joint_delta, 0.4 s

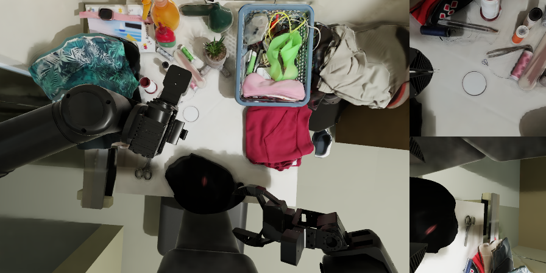R joints 43 -42 2 -150 2 17 65, 137 -48 151, -8 86 -50, 100 9 0, 94. L joints -70 47 -83 -110 156 44 85, 342 124 107, 0 0 -100, -30 -95 0, 1. Camera 348 36 706, -4 -1 -100, 8 -100 1

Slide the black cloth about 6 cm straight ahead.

R445514601536552510473500 L499502500496494501499499
